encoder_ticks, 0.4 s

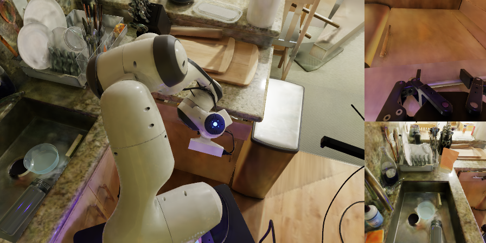R joints 3 41 -33 -130 135 152 -116, 442 -307 52, 51 -17 -84, 53 84 15, 82. Camera -162 22 1003, 57 -21 -80, -33 -94 1
2085,2510,1678,566,3585,3774,733,82

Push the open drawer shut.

2083,2562,1664,627,3629,3745,703,82
